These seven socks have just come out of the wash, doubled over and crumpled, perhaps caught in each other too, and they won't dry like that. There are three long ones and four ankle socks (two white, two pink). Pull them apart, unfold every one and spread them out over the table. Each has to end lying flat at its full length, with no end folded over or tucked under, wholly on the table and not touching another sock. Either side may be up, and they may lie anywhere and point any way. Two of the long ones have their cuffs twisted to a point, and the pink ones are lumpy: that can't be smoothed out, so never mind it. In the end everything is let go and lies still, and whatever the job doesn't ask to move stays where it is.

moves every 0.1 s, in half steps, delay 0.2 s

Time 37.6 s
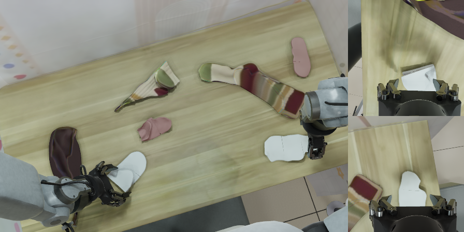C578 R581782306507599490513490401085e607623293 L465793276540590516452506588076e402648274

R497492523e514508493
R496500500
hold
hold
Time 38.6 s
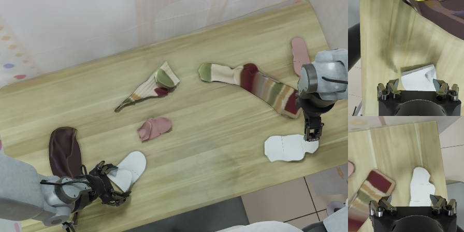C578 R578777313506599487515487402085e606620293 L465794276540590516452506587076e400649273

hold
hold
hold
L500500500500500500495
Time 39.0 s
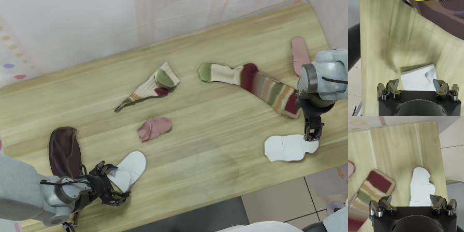C578 R578777313506599487515487402085e606620293 L465794276540590516452506587076e400649273

L500500500500500500495
L500498500500500500494
L500498500500500500494
L501500498500500500494
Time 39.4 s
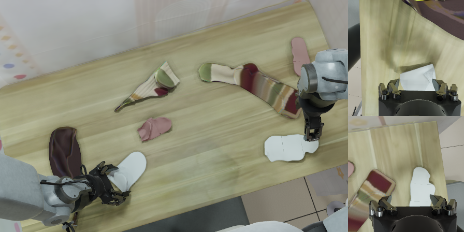C578 R578777313506599487515487402085e606620293 L465794276540590516452506587072e400649273

L501500498500500500494
L501500498500500500494
L501500498500500500494
L500500500500500500494
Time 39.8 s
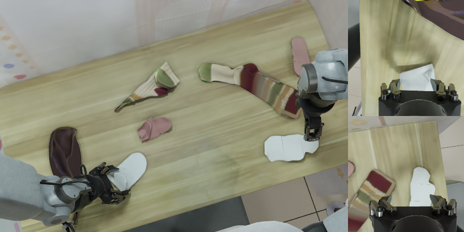C578 R578777313506599487515487402085e606620293 L465794276540590516452506587065e400649273

L500500500500500500494
L500500500500500500494
L500500500500500500507
hold
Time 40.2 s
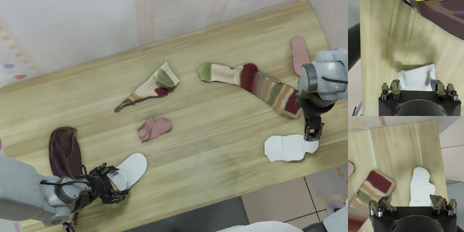C578 R578777313506599487515487402085e606620293 L465794276540590516452506587062e400649273

hold
hold
R500500500500500500495 L494464493
R500500500500500500495 L489428489
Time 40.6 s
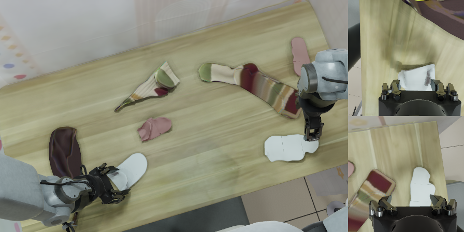C578 R578777313506599487515487402085e606620293 L465794276540590516452506587062e400648273

R473500502499498506494e523520492 L485394485
R447500506498496510494e528528495 L481378479
R403502509497496516494 L466388462
R377502508497494518494 L454404445e466398392
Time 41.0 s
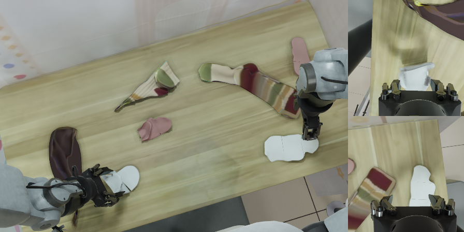C578 R577777313505599487516486402080e607621292 L463781274540590516452506588062e398636268

R368502504495492522494 L448462434498504504500e466452422
R369502505497490523494 L450512433499508508500
R369504505496490524494 L504546480495514517500
R367504506496490524494 L563562525491522522500
